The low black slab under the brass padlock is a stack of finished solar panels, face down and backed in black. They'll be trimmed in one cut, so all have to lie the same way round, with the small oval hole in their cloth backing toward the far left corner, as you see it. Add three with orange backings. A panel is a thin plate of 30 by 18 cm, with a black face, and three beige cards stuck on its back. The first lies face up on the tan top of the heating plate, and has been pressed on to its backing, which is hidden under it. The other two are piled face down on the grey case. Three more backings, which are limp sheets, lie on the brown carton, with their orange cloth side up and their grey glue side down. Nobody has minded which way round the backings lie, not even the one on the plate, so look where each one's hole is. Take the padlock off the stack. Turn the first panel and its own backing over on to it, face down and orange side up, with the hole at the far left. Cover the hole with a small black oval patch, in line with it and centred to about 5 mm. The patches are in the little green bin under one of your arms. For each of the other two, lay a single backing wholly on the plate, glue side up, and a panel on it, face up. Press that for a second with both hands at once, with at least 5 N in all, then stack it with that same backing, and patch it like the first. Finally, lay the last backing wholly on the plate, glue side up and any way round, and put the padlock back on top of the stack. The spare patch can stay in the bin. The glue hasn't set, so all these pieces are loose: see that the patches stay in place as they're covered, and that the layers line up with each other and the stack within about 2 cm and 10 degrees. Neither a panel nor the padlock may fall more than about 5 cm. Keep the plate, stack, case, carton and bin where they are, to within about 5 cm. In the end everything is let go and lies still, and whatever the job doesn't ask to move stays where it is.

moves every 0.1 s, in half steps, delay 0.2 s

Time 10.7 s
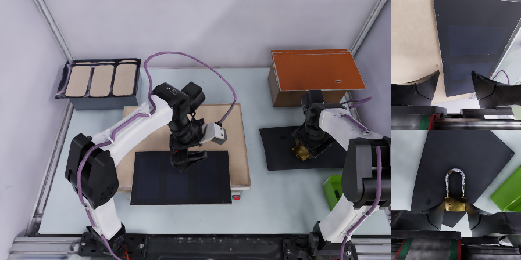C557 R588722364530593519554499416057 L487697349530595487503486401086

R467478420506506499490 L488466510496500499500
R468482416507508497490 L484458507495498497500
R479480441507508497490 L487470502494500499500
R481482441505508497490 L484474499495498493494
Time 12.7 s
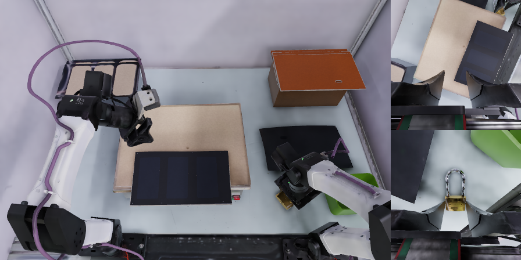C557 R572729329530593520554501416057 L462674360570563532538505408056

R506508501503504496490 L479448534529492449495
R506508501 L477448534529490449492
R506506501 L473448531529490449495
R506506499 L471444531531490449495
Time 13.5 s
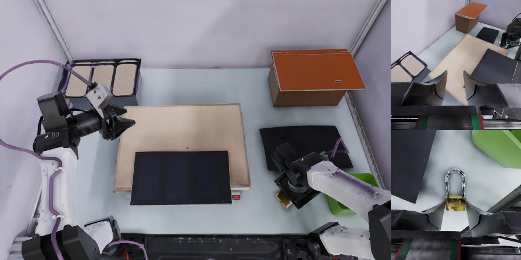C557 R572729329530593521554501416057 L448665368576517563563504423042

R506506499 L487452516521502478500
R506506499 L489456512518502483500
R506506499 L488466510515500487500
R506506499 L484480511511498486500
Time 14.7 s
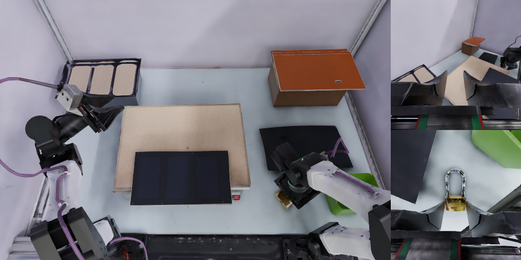C557 R572729329530593521554501416057 L443653372573487567568503427042

R506506499 L487514514495496495500
R504506499 L489514514495496495500
R504506499 L491510513497496495500
R504506499 L494504507
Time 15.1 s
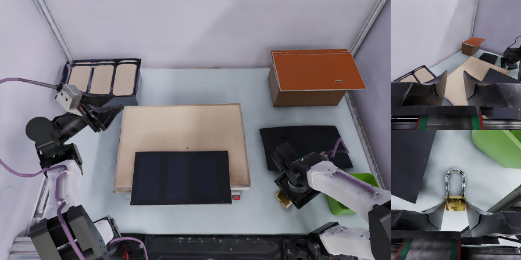C557 R572729329530593521554501416057 L442654372572486568568501427042

R506506499 L497500504
R506506499
R506506499
R506506499
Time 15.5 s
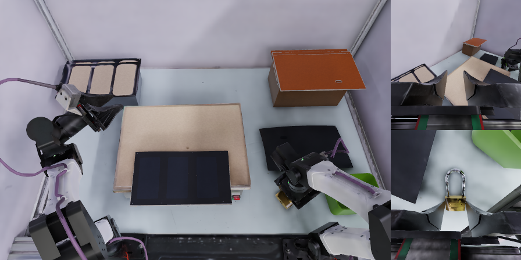C557 R572729329530593521554501416057 L441655373571486568569500428042

R506506499500504498518
R504506499500504498518
R504506499500504498517
hold
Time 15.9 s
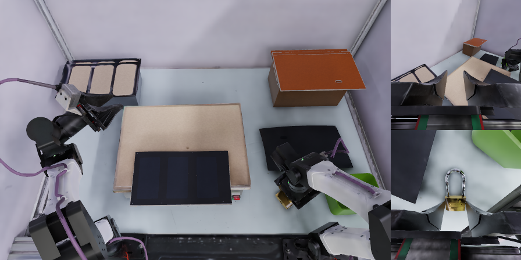C557 R572730329530593521554501416071 L441655373571486569569500428042

R504496501
R504496501
R504496499
R502470500
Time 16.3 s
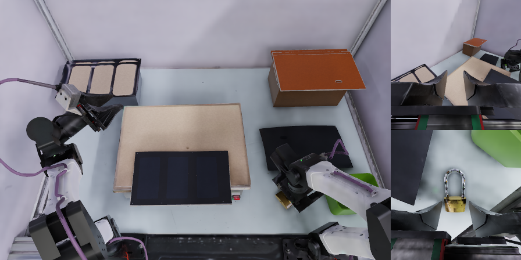C557 R572731329530593520552501415073 L441655373571486569569500428042

R502444500
R496408499503494496500
R490382498505490497500
R481390484504478491500
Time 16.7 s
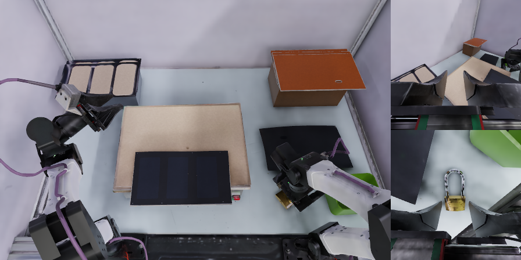C557 R572727330530593521552502415073 L441655373571486569569500428042

R475406471501470486500
R469430461500462480496
R467438463502458478500
R463438470508458479494
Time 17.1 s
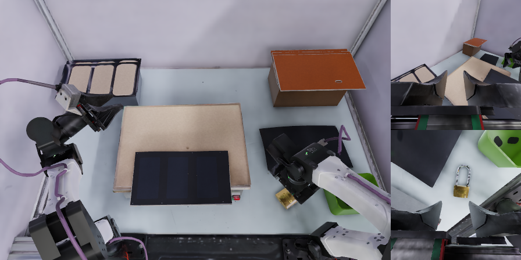C557 R565711330529591531565505424073 L441655373571486569569500428042

R460438474511458478500
R460438478513458478495
R459440480513458476500
R461446482515458475495
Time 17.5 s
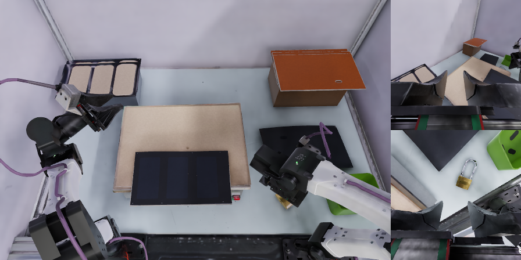C557 R555703325526587543583503444067 L441655373571486569569500428042

R460448484515458475500
R458458483517458475495
R458464485517458475500
R454470487520456473495
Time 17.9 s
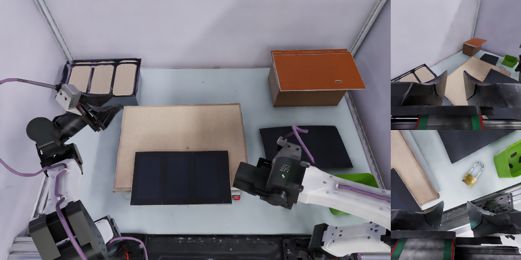C557 R546696321521581555594498466062 L441655373571486569569500428042

R451472488522456474500
R449472490524454474495
R447470489524454474500
R445470491526454475495
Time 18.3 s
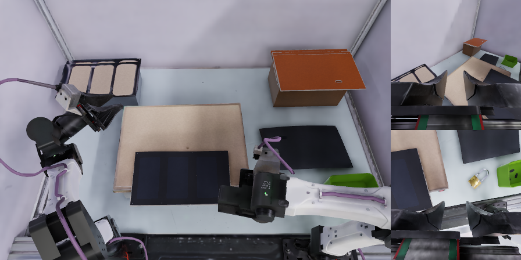C557 R536694317515574566599491487057 L441655373571486569569500428042

R441468490527454475500
R439470490528452473495
R435468491529452475500
R429468490531454476494
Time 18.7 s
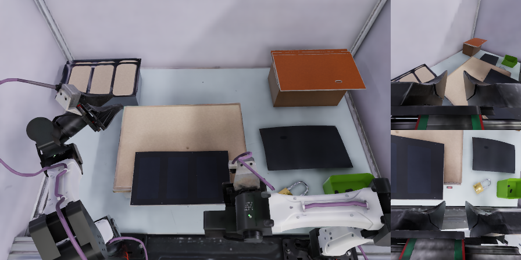C557 R527693313506565575598481509052 L441655373571486569569500428042

R422466490531454478500
R417466487533454480494
R415466487533454480500
R411464484535454480495
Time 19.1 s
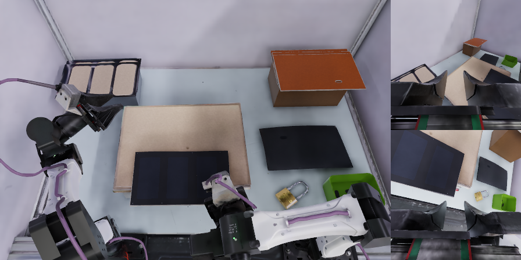C557 R517691310495556583590468528046 L441655373571486569569500428042

R407464483537454481500
R404462483538454483500
R402462480540456484500
R402460480540458486500
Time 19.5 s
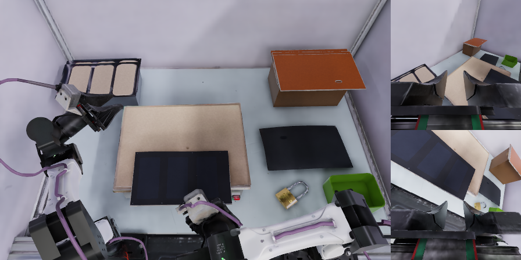C557 R505689306480545587578454542042 L441655373571486569569500428042

R406460481537464489500
R416462483533470490500
R429466488530476494500
R441474488526480493500
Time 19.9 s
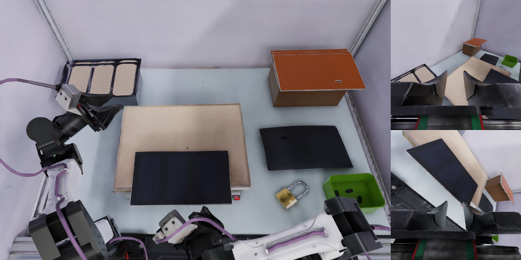C557 R493686303465534587566443549042 L441655373571486569569500428042

R453480491522484494500
R461482492517488495500
R467486493515492497500
R473488494513492496500
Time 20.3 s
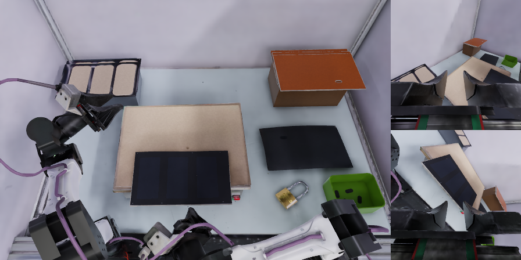C557 R486683301458528586559436549042 L441655373571486569569500428042

R475492493513492496500
R475492493513492496500
R479490494511494498500
R482490496508496500500
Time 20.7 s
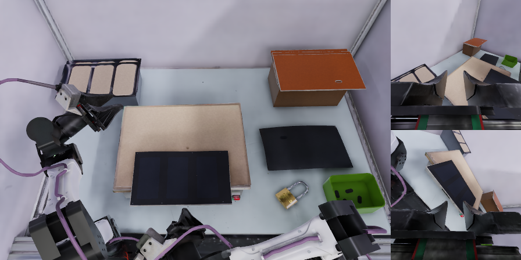C557 R483683301456525586556433549042 L441655373571486569569500428042

R488494498
R492498498
R496498499
hold
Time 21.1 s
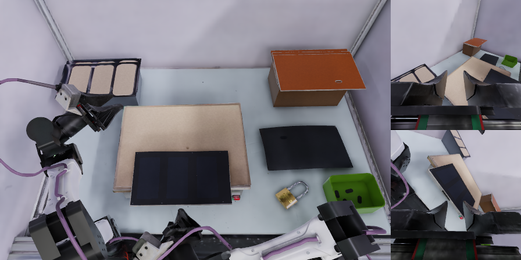C557 R481682300454523586555432548042 L441655373571486569569500428042

hold
hold
hold
hold
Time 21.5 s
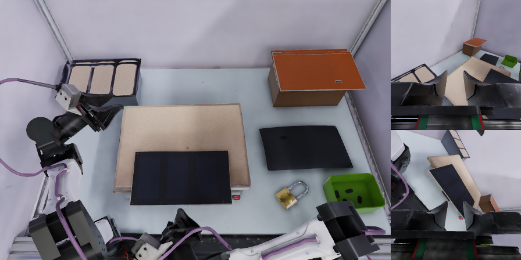C557 R481682300454522586555431547042 L441655373571486569569500428042

hold
R501516504511498488500
R500530508521496478500
R502542513529494467500
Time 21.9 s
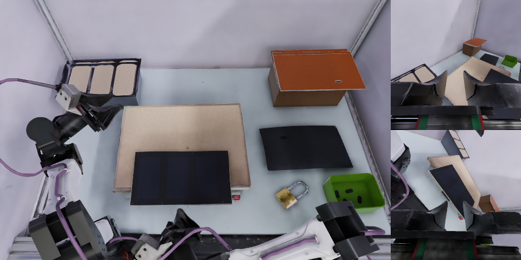C557 R481682300454521586555430546042 L441655373571486569569500428042

R497540514534492464500
R493530513535492466500
R491524513535492468500
R489520512535492468500
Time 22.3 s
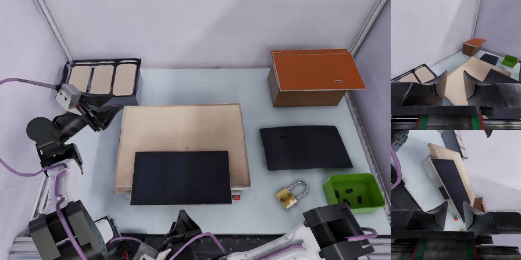C557 R483691302454517587536414536042 L441655373571486569569500428042

R489520512535490470500
R489518514535490470500
R489516516534490472500
R486508520531490476500
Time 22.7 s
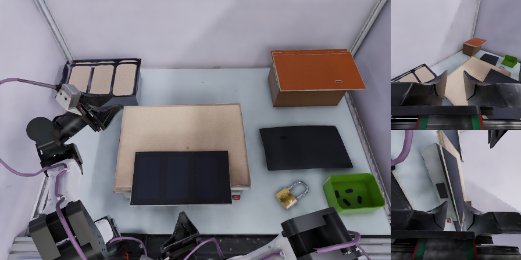C557 R483699304453510587515403520042 L441655373571486569569500428042

R487502526529492479500
R485492534521492488500
R482488537515490495500
R482482539508490502500
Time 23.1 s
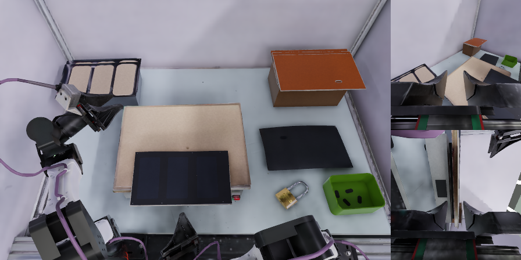C557 R484704307453505588498400504042 L441655373571486569569500428042

R480482537503488505500
R480486531501488504500
R478488520501488504500
R478488516499488506500
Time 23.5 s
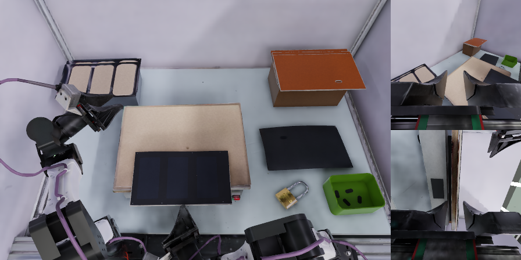C557 R485704312454502589496400501042 L441655373571486569569500428042

R478488516499488506500
R480490520499488506500
R481490523499490506500
R482490521499490506500
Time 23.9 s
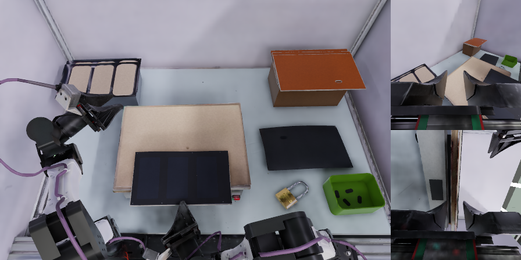C557 R484703315453502588496400500042 L441655373571486569569500428042

R481488514499490506500
R480490508499488506500
R481490504499488506500
R481488502499490506500
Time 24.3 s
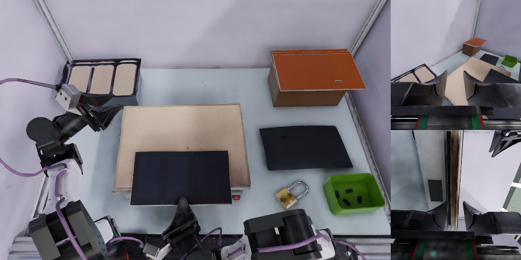C557 R484703317453502588496400500042 L441655373571486569569500428042

R483488503499490506500
R483488503499490506500
R485488503499492506500
R489490504499494506500
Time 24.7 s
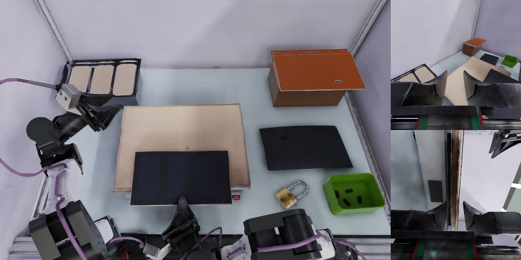C557 R483704317451502587496400500042 L441655373571486569569500428042

R492490500499496504500
R496490499
R498490500
R500492500
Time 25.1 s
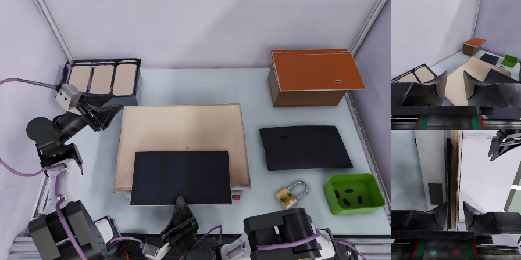C557 R482703317449502586497400501042 L441655373571486569569500428042

R500492500
R500492500
R500494500
R500496500
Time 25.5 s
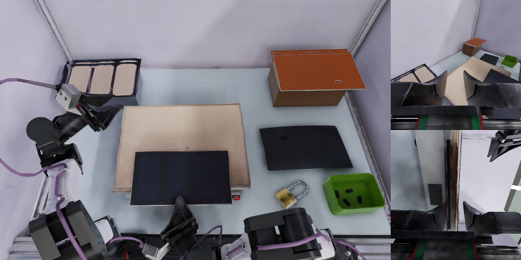C557 R482703317449502586497400501042 L441655373571486569569500428042

hold
hold
hold
R500500500500502502460
R500500500500502502460
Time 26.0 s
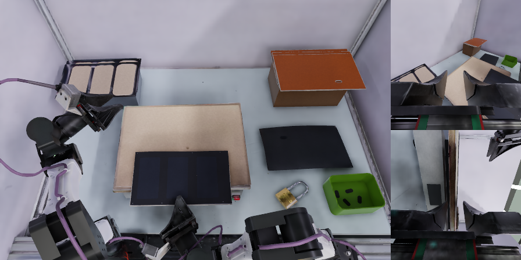C557 R482702317449502586498400501042 L441655373571486569569500428042

R500500500500500502472
R500504500500500498495
R500506500500500498495
R500506500500500498495
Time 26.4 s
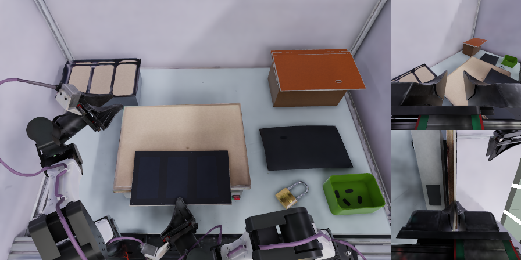C557 R482702317449501586499400501005 L441655373571486569569500428042

R500482500
R500460500
R502436498500500508495
R502416498499500516495
R500408500498500528495
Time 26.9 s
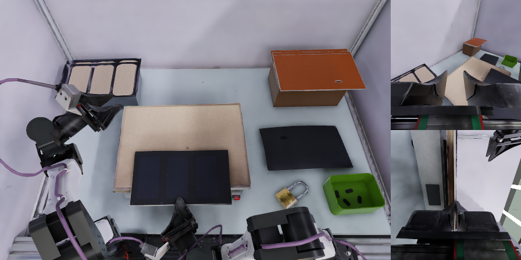C557 R482699317449501586499400501005 L441655373571486569569500428042

R500408500499500535495
R505406505496500540495
R514400509493498545495
R528392522484498548495
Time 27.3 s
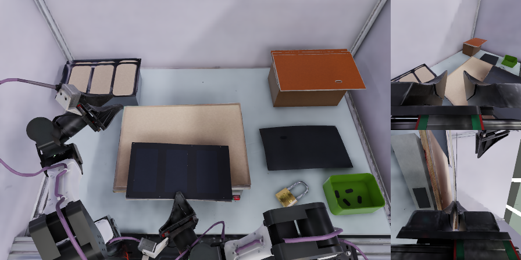C557 R482688317449496586513401503005 L441655373571486569569500428042

R538390532476496550495
R547400540469492545495
R549418542467486534495
R545442540464482525495
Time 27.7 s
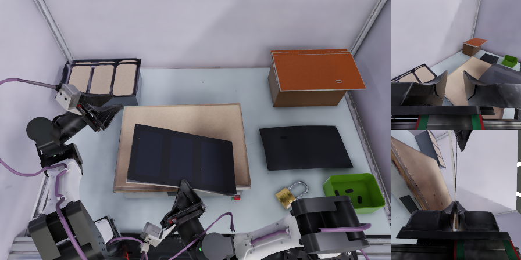C557 R488669322453491588539409511005 L441655373571486569569500428042

R539460539462478519495
R534470535460478516495
R530470535460476518495
R530472533457476520495
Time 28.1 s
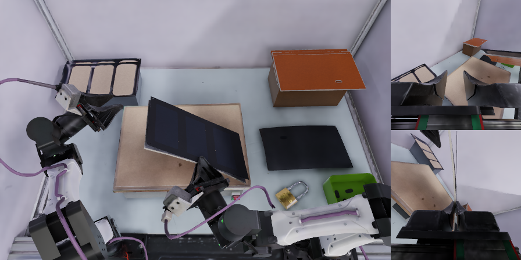C557 R498656329451494587554420525005 L441655373571486569569500428042

R532474533457476522495
R534478531456476524495
R535482529456476526495
R533486527454476525495
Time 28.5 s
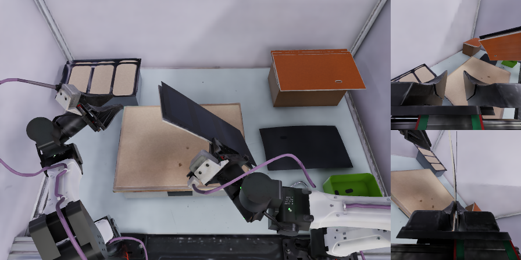C557 R506648337446502584563435542005 L441655373571486569569500428042

R532486525454474527495
R530486524455474530495
R530488522455472532495
R509494506467474524495
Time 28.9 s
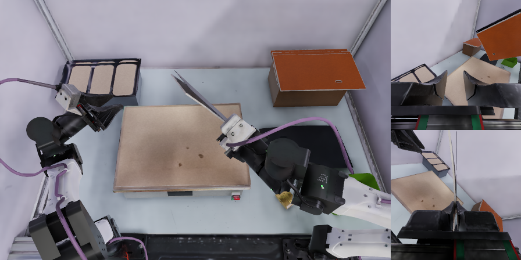C557 R517643346442512580570457557005 L441655373571486569569500428042

R504490501471474525495
R496488497475474523495
R504480503474476525495
R503472505483484521495
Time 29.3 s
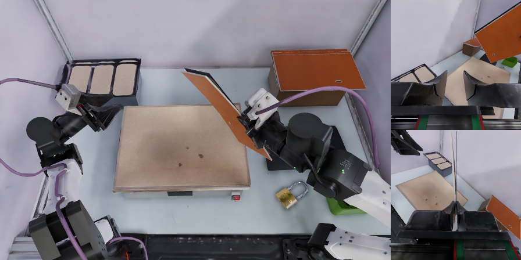C557 R522644349435519574569475568005 L441655373571486569569500428042

R496470497488482520495
R491476496490482518495
R497480504491486516495
R498476508491488514495
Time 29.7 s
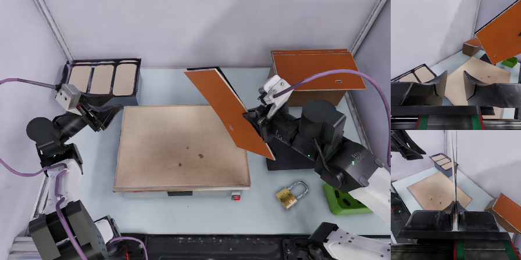C557 R526642351432520571569486571005 L441655373571486569569500428042

R495474505493488515495
R494474507493488515495
R494480509493488513495
R493484507494490509495
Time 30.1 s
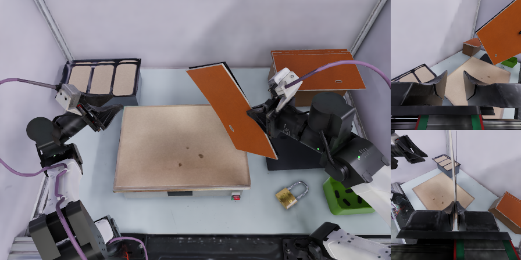C557 R528641353429520568569495573005 L441655373571486569569500428042

R487484504498490508495
R484484501501492506495
R485484503503492505495
R487484505503494505495
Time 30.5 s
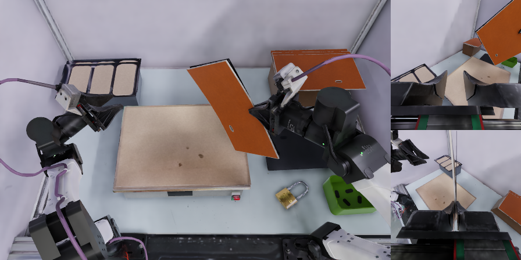C557 R529641353428520566567500574005 L441655373571486569569500428042

R489484506504494503495
R491486506504496503495
R495486505
R497490504
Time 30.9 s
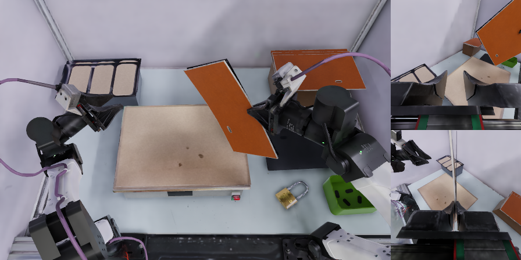C557 R528640353426520564566501575005 L441655373571486569569500428042

R498490502
R499490504
R500492502
R500494502
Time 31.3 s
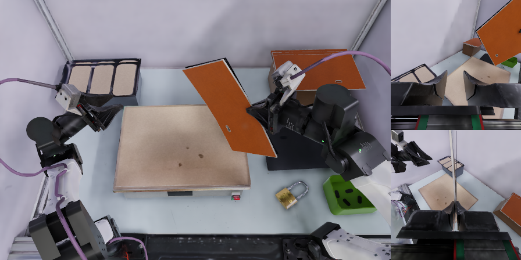C557 R527640353425519564565501576005 L441655373571486569569500428042

hold
hold
hold
hold
